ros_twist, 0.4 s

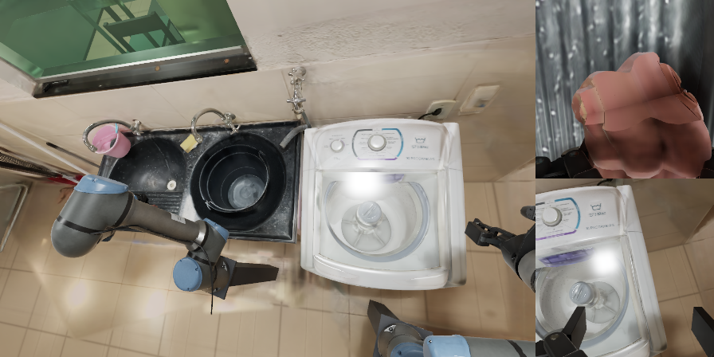R 369 -434 437, 50 2 -87, 0 -100 -2, 87. L 147 863 -14, -19 -4 -98, -96 -22 20, 72. Camera 192 -156 1120, 23 35 -91, 30 -91 -28

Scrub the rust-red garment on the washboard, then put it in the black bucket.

right_twist: {linear: {x: 0.000, y: 0.000, z: 0.000}, angular: {x: 0.00, y: 0.00, z: 0.00}}
right_gripper: {position: 0.088}
left_twist: {linear: {x: -0.003, y: -0.004, z: -0.007}, angular: {x: 0.00, y: -0.01, z: 0.01}}
left_gripper: {position: 0.033}
